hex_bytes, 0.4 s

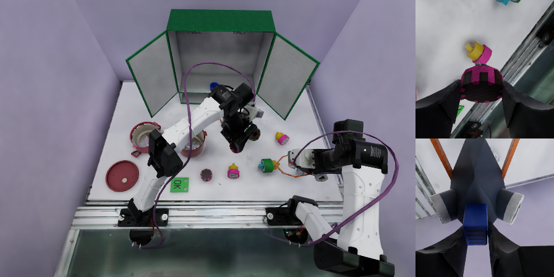R 414 634 254, 10 96 28, 3 -28 96, 24. L 113 672 351, 43 90 -12, 56 -37 -74, 52. Camera 850, 0 87 49, 100 0 0

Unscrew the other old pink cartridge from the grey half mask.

6F884378E8057F9BFAFFF7A16F38E78D16FBD08DD3
